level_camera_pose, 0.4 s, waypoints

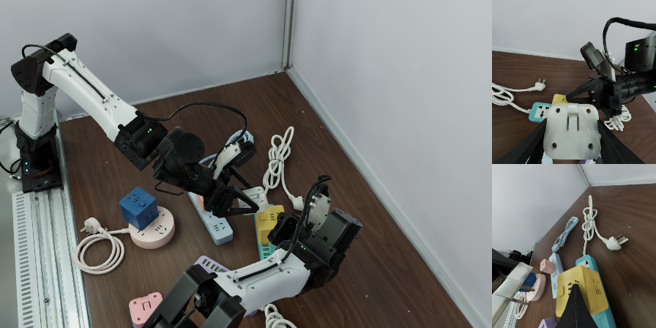R 78 793 593, -31 38 87, 77 63 0, 0. L 11 735 597, 88 47 -3, 12 -30 -95, 64. Camera 896, 0 73 69, 100 0 0
R520698398469538587577563500000 L503684399588547497512470405064

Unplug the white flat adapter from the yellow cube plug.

R520693399468534588580560505000 L499676400590536477507434425024
